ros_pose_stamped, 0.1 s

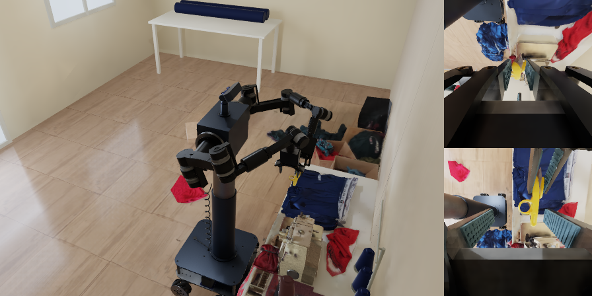R 397 -43 353, 0 31 -95, 100 1 0, 83. L 435 21 326, -4 -58 -81, 100 3 -8, 23. Camera 671 -1574 1574, -33 75 -57, 92 40 0
right_pose: {position: {x: 0.3968, y: -0.0428, z: 0.3526}, orientation: {x: -0.695, y: -0.702, z: -0.110, w: 0.110}}
right_gripper: {position: 0.0825}
left_pose: {position: {x: 0.4355, y: 0.0208, z: 0.3261}, orientation: {x: 0.654, y: 0.691, z: -0.239, w: 0.194}}
left_gripper: {position: 0.0235}

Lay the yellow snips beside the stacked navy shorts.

right_gripper: {position: 0.0841}
left_pose: {position: {x: 0.4581, y: 0.0481, z: 0.3070}, orientation: {x: 0.601, y: 0.702, z: -0.298, w: 0.239}}
left_gripper: {position: 0.0164}
